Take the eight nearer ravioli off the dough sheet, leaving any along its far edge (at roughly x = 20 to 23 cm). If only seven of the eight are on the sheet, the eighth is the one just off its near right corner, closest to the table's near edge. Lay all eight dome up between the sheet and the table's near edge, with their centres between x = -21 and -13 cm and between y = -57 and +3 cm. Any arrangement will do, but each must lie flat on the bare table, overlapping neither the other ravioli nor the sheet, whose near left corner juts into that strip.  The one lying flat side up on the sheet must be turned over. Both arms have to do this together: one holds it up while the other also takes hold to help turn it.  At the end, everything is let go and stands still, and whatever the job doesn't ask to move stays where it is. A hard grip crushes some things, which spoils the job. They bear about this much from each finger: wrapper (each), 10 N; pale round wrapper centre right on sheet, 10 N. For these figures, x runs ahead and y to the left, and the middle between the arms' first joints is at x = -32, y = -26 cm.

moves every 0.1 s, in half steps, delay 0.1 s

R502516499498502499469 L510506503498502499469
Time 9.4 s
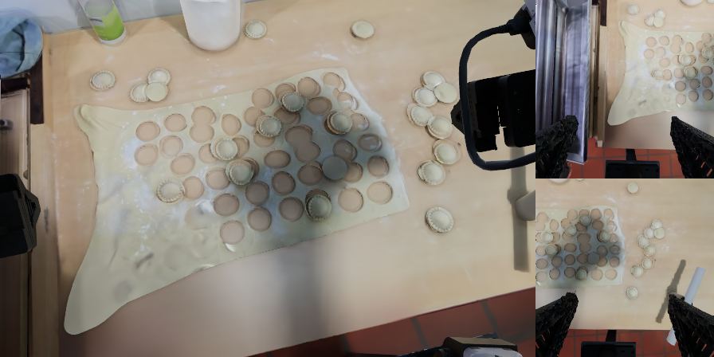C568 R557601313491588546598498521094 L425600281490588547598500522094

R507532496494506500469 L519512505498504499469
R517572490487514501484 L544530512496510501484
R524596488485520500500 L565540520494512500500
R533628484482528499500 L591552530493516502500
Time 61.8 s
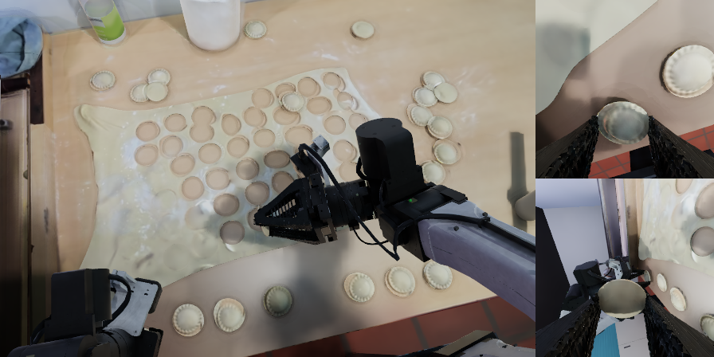C568 R491638290404522480523597497045 L447671252504599512598499480051

R496476484510492509500 L501486513510506501500
R498492493505496505500 L501486513510506501500
L501486513510506501500
L499488510510504501500
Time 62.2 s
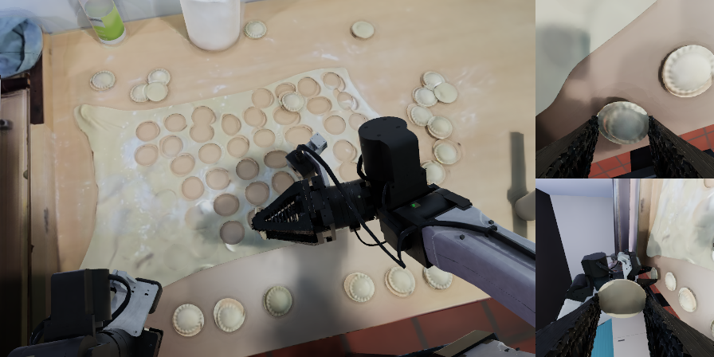C568 R490634288404518477518598503045 L447671252504599514598499479051

R499504502 L500490508508504500500
R499504502 L498494506
R499506502 L499496504
R499506502
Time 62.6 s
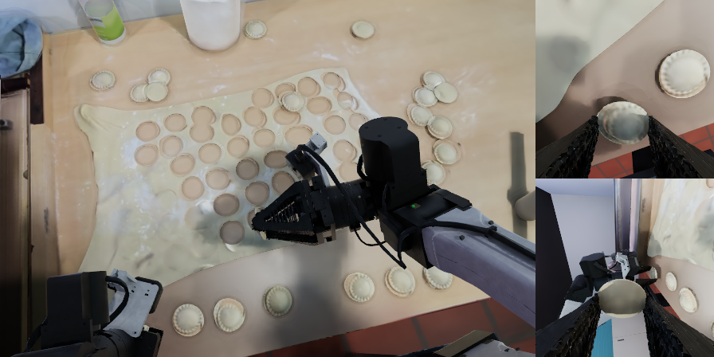C568 R490634288404518477517598503045 L447670253504599517597500477051

R500504500
R499504502
R499504502
R499504502
R499504502
R501504502
R501504502
R501504502
R501504502
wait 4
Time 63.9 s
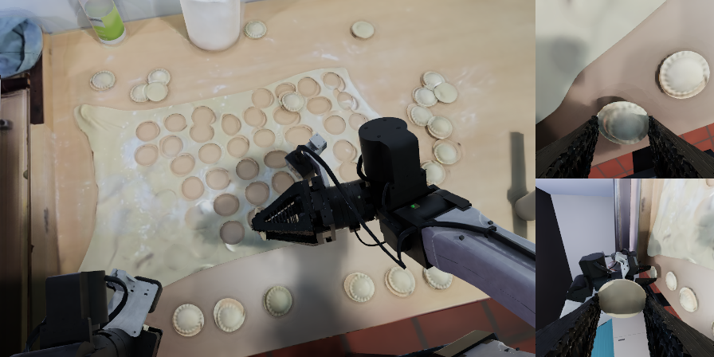C568 R490634288404518477518598503045 L447669253504598517597500477051

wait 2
L500506500
L500510500
L501518498
L501524496
L501528496
L500530492
L501528490496498501513
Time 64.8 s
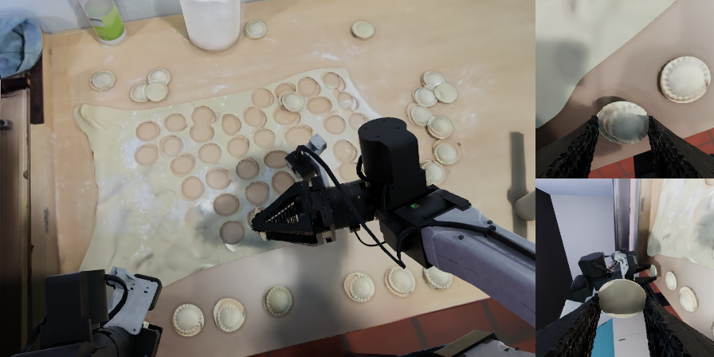C568 R490634288404518477518598502045 L446670254504598519597501477051

L501524490496498501513
L503510490496500501508
L503498488
L508472494499502498500
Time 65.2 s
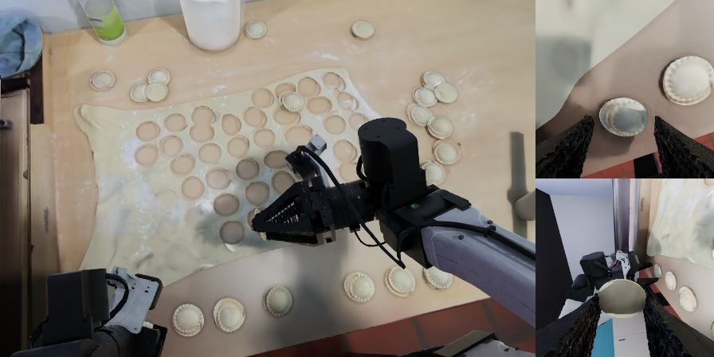C568 R490634288404518477518598502045 L446671255504598518597500477063

L511446505504502493500
L533430532518510480500
L553430550528520466500
L582442571542536452500
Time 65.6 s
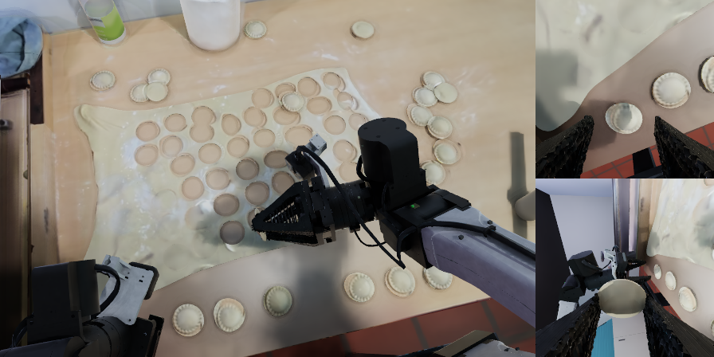C568 R490634288404518477518598502045 L449661261511596527597497474063

L601444592558546441500
L617432609576562434500
L625416618590570430500
L624408601597580434500
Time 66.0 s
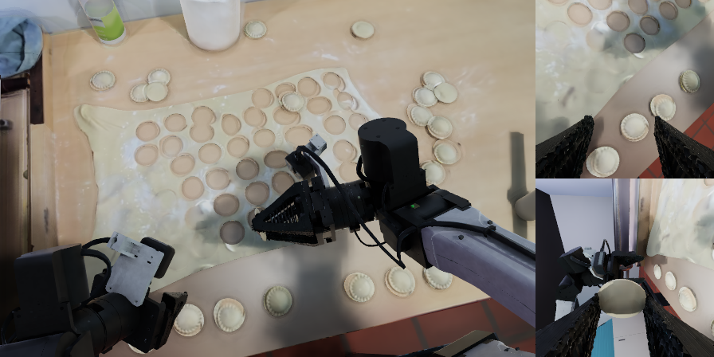C568 R490634288404518477518598502045 L463651274545576547584481450063

L621400579601584437500
L606398552598582446500
L594398528594576453500
L571418505578562466500
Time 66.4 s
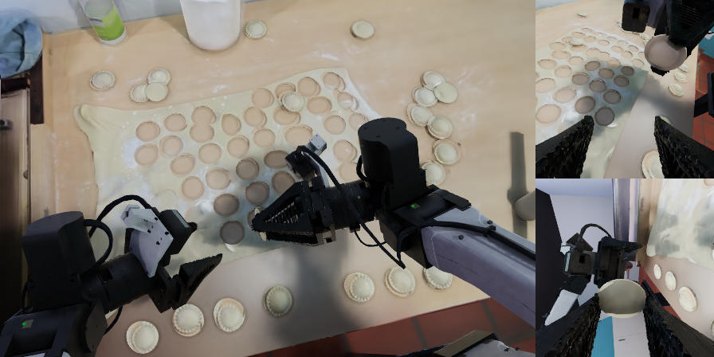C568 R490634288404518477518598502045 L476640286579538548556487418063

L554440492561550473500
L535464485540534484500
L523484484525524490500
L517496482514516496500
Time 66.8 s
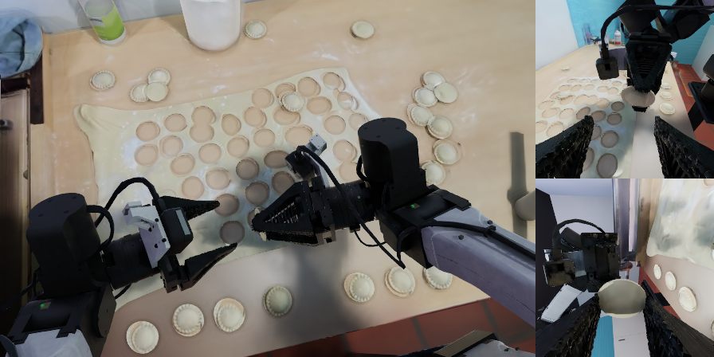C568 R490634288404518477518598502045 L481632287590519540541503409063

L515504483507510496500
L513508485505508497500
L512510487502508499500
L510510488499506498500
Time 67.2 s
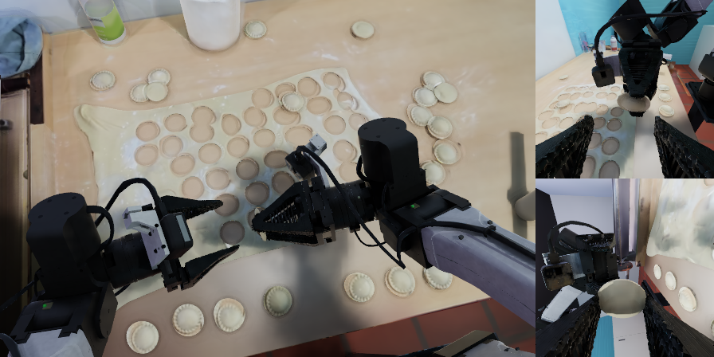C568 R490634288404518477518598502045 L482632286591517538538506408063

L507508491
L502508494
L501504498
hold
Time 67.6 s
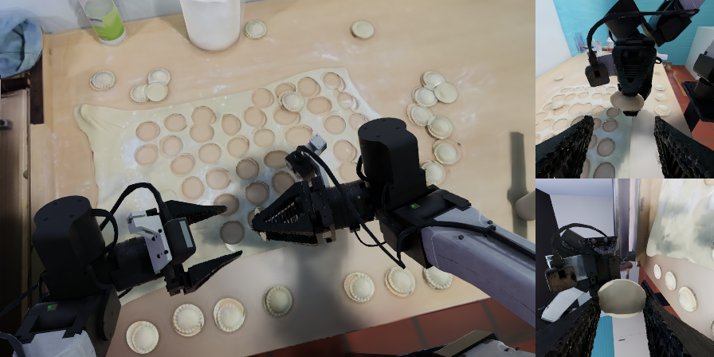C568 R490634288404518477518598502045 L483633285592516536536505407063

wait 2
L504502501
L507504504498502499500
L517508507494506500500
L522512510490510499500
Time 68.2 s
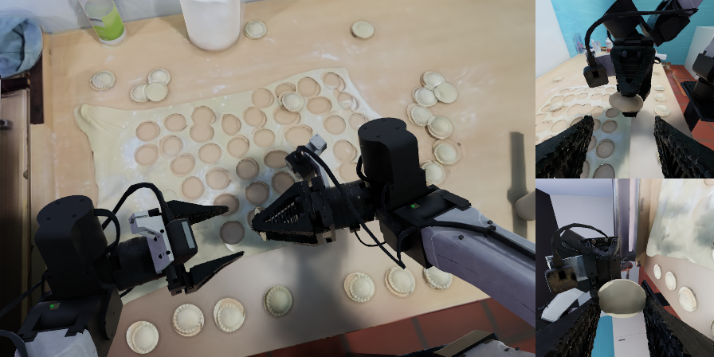C568 R490634288404518477518598502045 L484634285592516534534505406063

L529508514492512500500
L532498519494514500500
L532490519498514499500
L530488519500512500500
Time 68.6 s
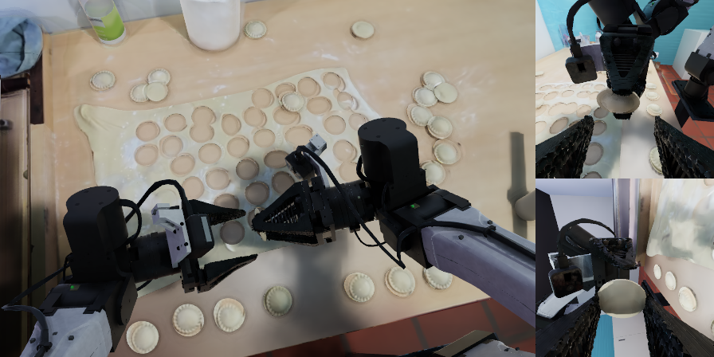C568 R490634288404518477518598502045 L490637286595518525526498403063

L523490515500508500500
L517488515502506501500
L508484517
L504482516
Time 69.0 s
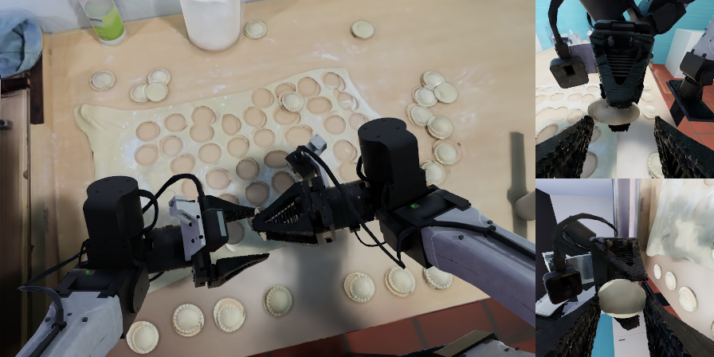C568 R490634288404518477518598502045 L493638286596518521522497402063

L500484515
L500484515
L500484515
L500484515
L499488510
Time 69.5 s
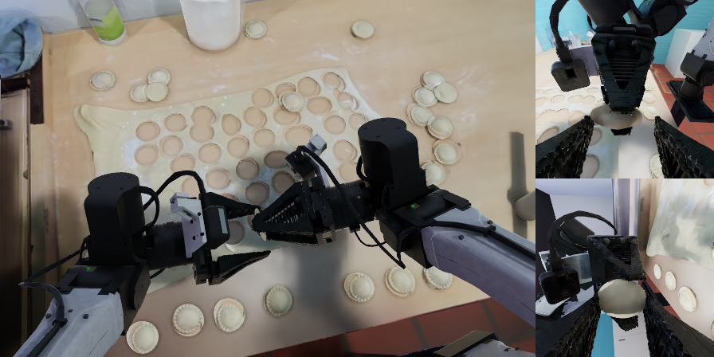C568 R490634288404518477518598502045 L493636287596518521521498402063

L501496504
hold
hold
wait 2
L498502501498500501479
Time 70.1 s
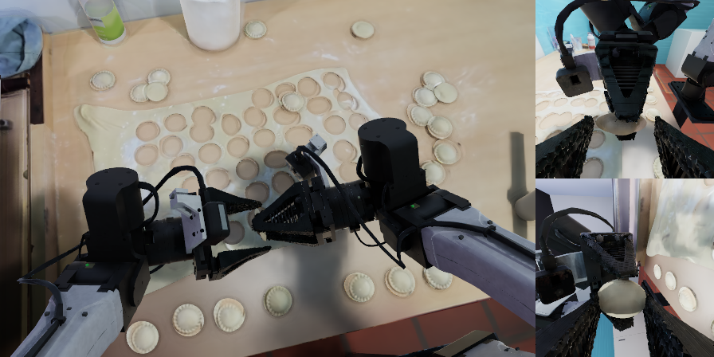C568 R490634288404518477518598502045 L493636288596517521521499402063

L498502501498500501479
L498502499498500501489
hold
hold
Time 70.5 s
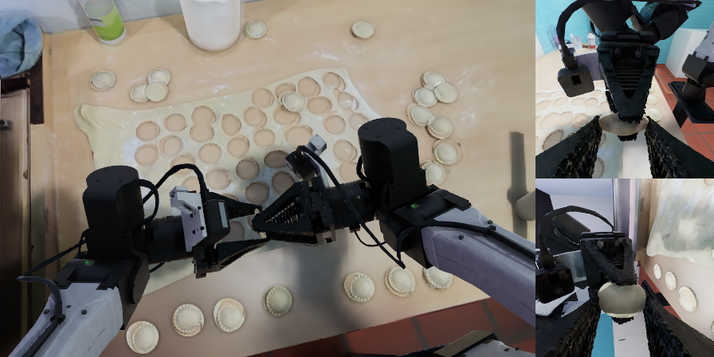C568 R490634288404518477518598502045 L493635288596518521521499402045

hold
hold
hold
hold
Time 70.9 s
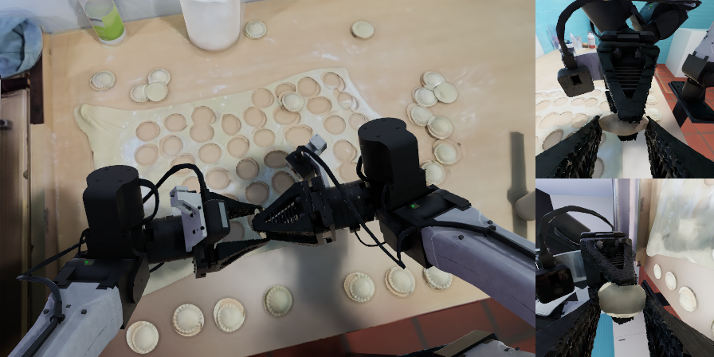C568 R490634288404518477518598502045 L493635288596518521521499402045

hold
R500500500500500500519
R500500500500500500519
R500500500500500500511
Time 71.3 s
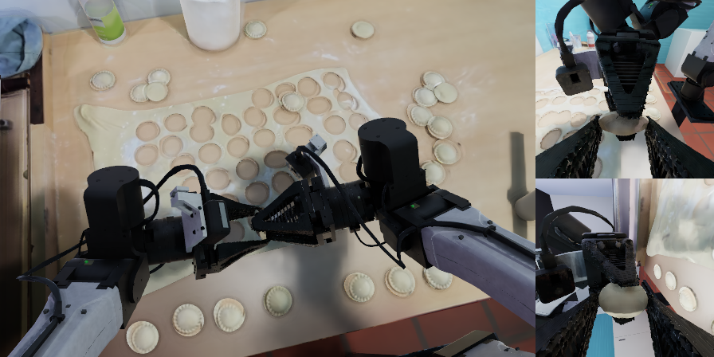C568 R490634288404518477518598502062 L493636288596519520521497402045

hold
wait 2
R508498502
R517496505
R538492506
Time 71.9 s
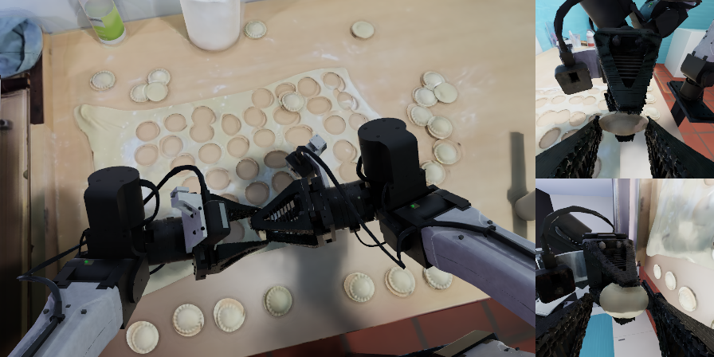C568 R491635288404519477519598502063 L493636287596519520521497402045

R553486511
R573482508507500491500 L504502501496498501500
R585486499511502484500 L509506498488498505500
R604494493518506464500 L518516495467494514500
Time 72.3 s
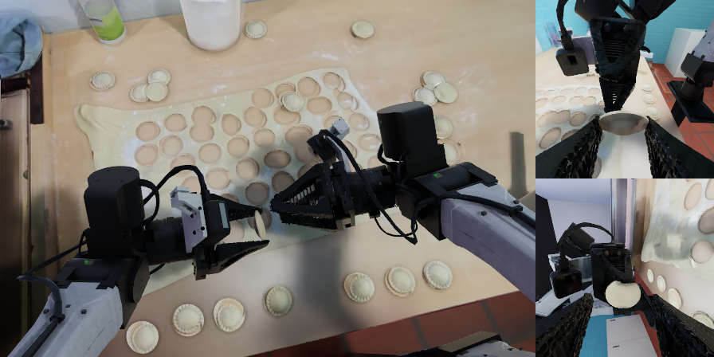C568 R500631296404524485522597510063 L493636287596519520521497402045

R618506487523512446500 L527528493448492523500
R641510487530512421500 L536538489426488542500
R658504486536510406500 L537548485412484555500
R676496487534502391500 L539570471399480578500
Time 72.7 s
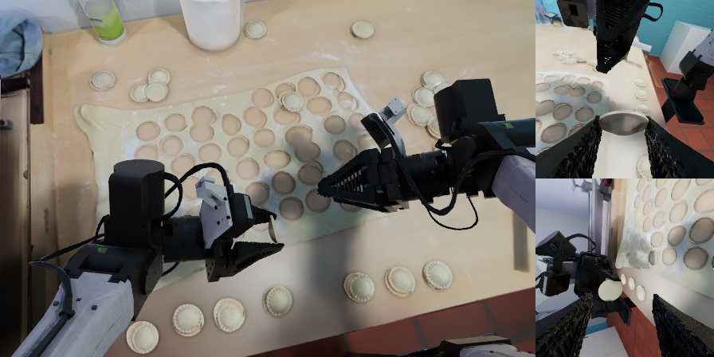C568 R520631302416554503553582523063 L501637286593535513522479405045

R690496482526496383500 L535592456391476594500
R692500474508490382500 L526606443397474617500
R690500466497488385500 L514604433407476632500
R669498460485486398500 L498598431428478640500
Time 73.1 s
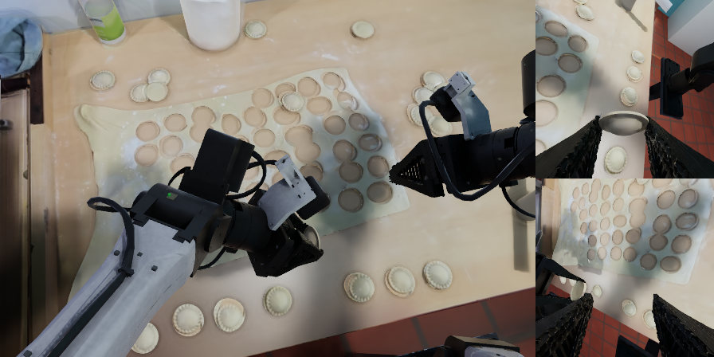C568 R547628305457588518587536533063 L514646282567574492540455420045

R652500459477486411500 L484590431445484645500
R613504461475488435500 L464586434466488638500
R583502463476490452500 L456578442482494632500
R549500466481494472500 L445568452494498612500
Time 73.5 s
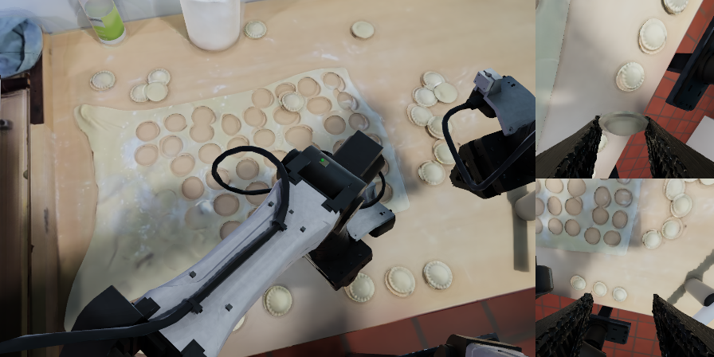C568 R565628304490599512593505538063 L523660274516596476561471427045

R529498471486498484500 L445556466500500596500
R518498474488500490500 L441540480503498571500
R511498476489502495500 L446526491502496552500
R508498477491502495500 L449510496502494538500
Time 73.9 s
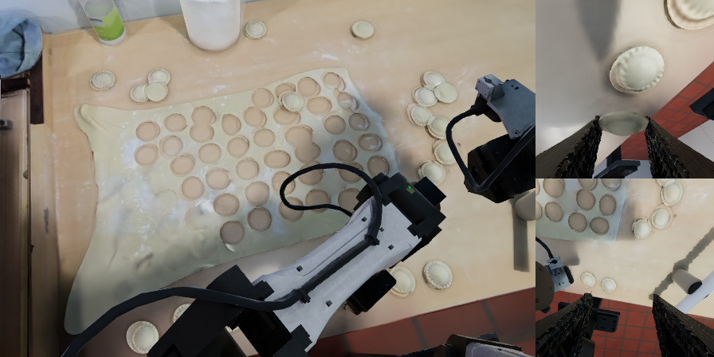C568 R567628303496599509592500539063 L522669269486596476565491425045

R508498479490502497500 L457500498500496529500
R507498483492502498500 L461498498499498525500
R503498488 L464498496500498523500
R502500494 L464498494498498522500
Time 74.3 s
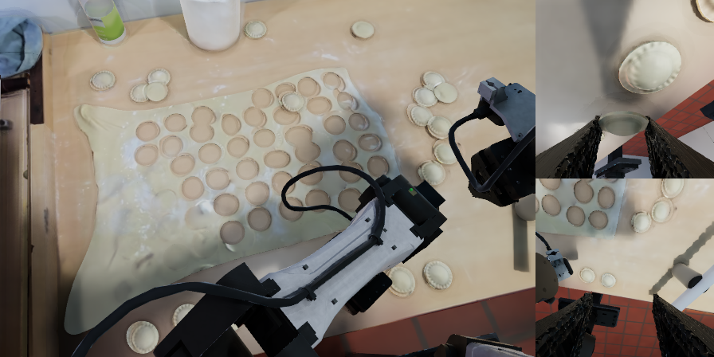C568 R568628301497600506592500539063 L521669270483596477566494425045

L464498494498498522500
L468498495497498520500
L475500493498498516500
L481498493497500510500
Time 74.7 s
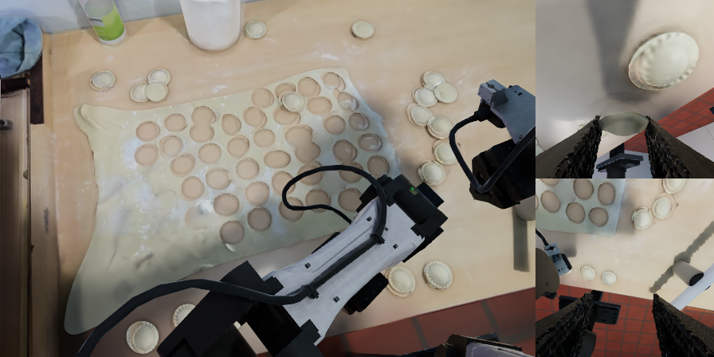C568 R568628300497600505592500538063 L518670270476594477567499426045

L489496495
L495498496
hold
hold
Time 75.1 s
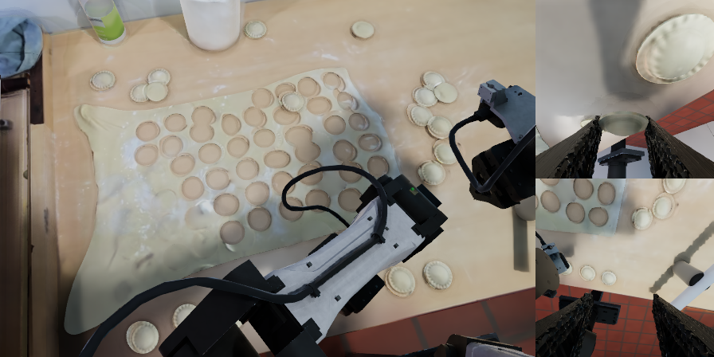C568 R568628300497600505592500538063 L517669269474594476567500426045

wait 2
L501506498
L501510498
L501516498
L501524498
L501526498
L504528501
L507526504501500496509
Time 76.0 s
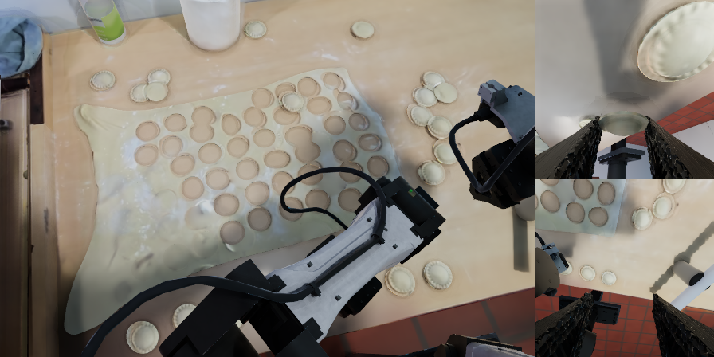C568 R568628300497600505592500538063 L516670269473593476567500426045

L507524504501500496509
L505512504501500498506
L506498502
L499470504501500496511
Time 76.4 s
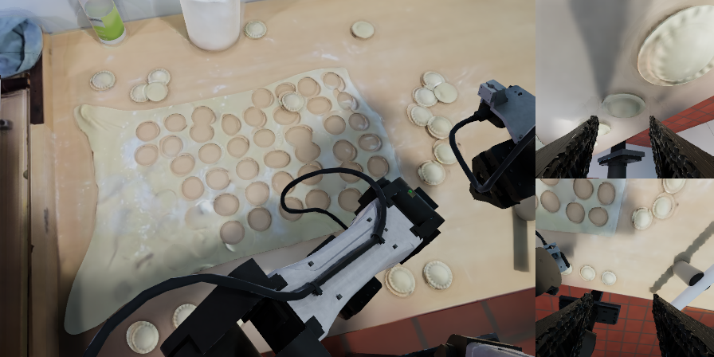C568 R568628300497600505592500538063 L516671269473593476567500426053

L491444504501500496510
L462408504504500495505
L436380507507500491500
L394360508510500488500
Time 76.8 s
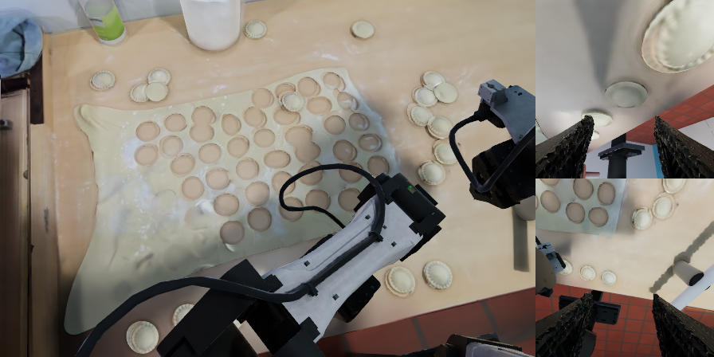C568 R568628300497600505592500538063 L513664270474593475568500427063

L358360502509504490500
L329386494506506493500
L315410492506510493500
L306442488504512495500
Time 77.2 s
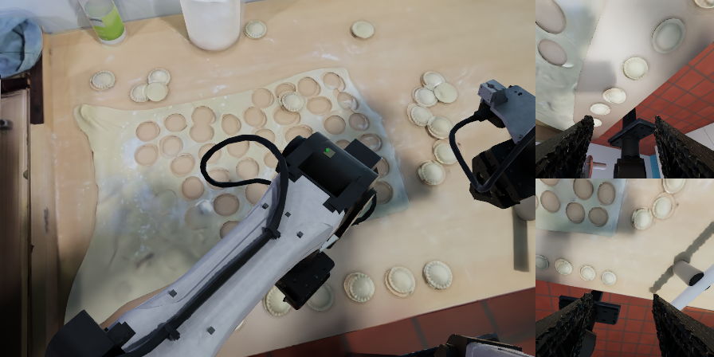C568 R568628300497600505592500538063 L490644272482596481572500430063

L306464488504514495500
L321482488506518493500
L336492494508520492500
L366496502510524493500
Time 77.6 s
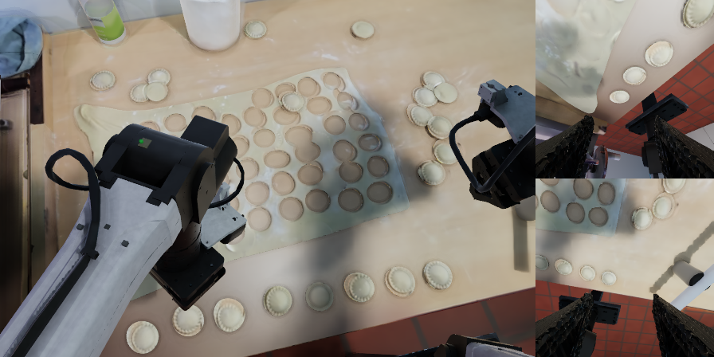C568 R568628300497600505592500538063 L458640269485597479575497433063

L389498513515524492500
L427500517514524494500
L453500518516522494500
L478500519516518496500
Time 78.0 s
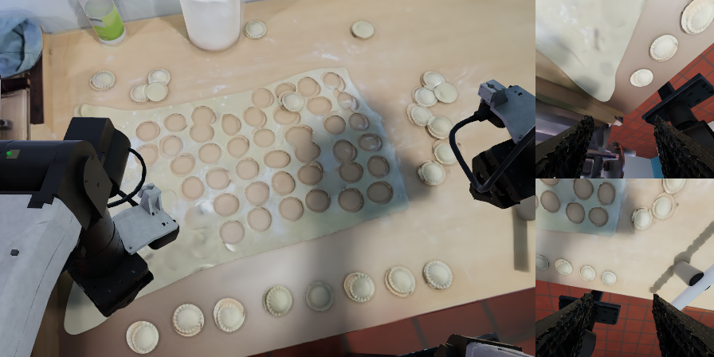C568 R568628300497600505592500538063 L443639269488597480572495431063

L491500516515514498500
L496498515515510500500
L496498513515508500500
L496498513515506500500
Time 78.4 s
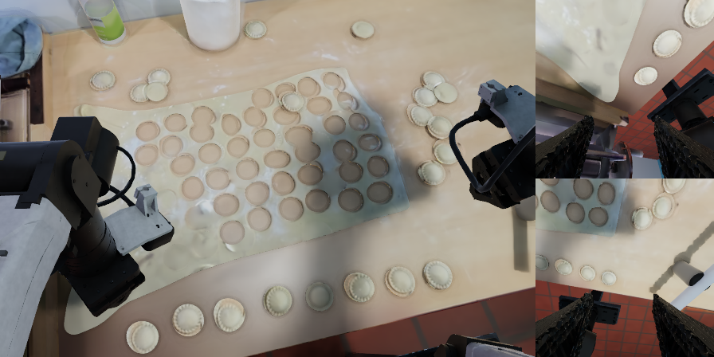C568 R568628300497600505592500538063 L442640269488597481569494428063

L496498513515506500500
L496498513513504499500
L497500512508502500500
L498502508
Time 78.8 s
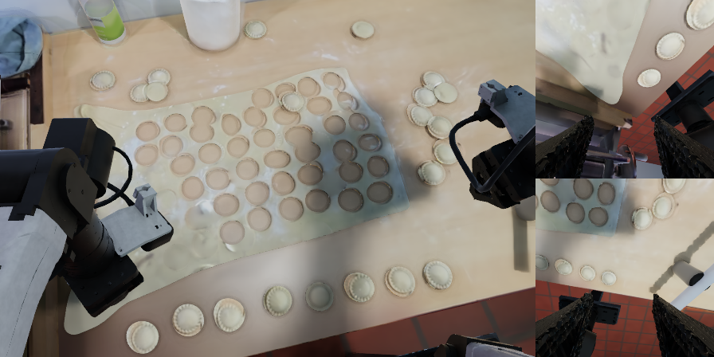C568 R568628300497600505592500538063 L442639271488598487567499426063

hold
hold
hold
hold
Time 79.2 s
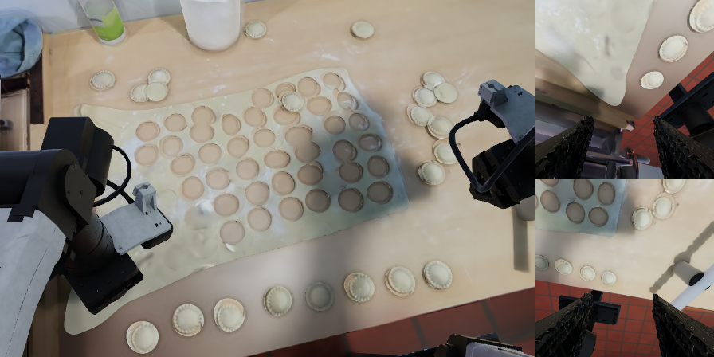C568 R568628300497600505592500538063 L442639271487598488567499426063

hold
hold
hold
hold
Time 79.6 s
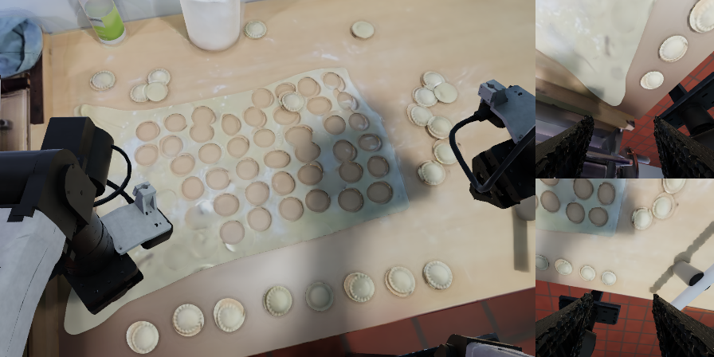C568 R568628300497600505592500538063 L442639271487598488567499426063

hold
hold
hold
hold
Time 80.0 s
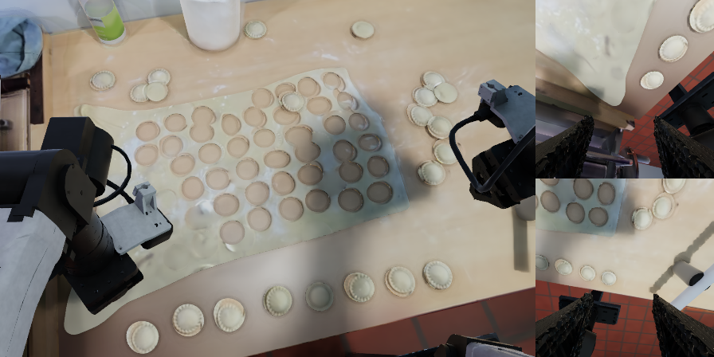C568 R568628300497600505592500538063 L442639271487598488567499426063

hold
hold
hold
hold
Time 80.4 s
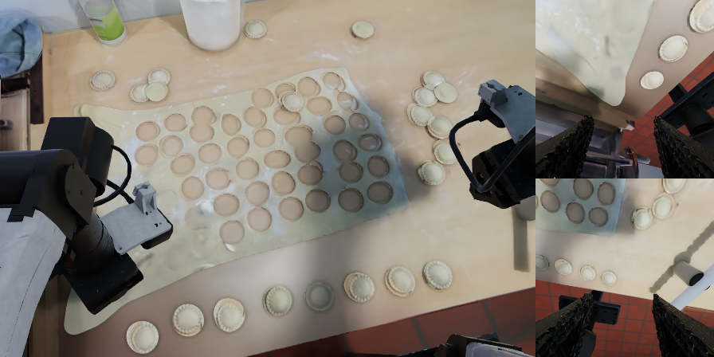C568 R568628300497600505592500538063 L442639271487598488567499426063

done
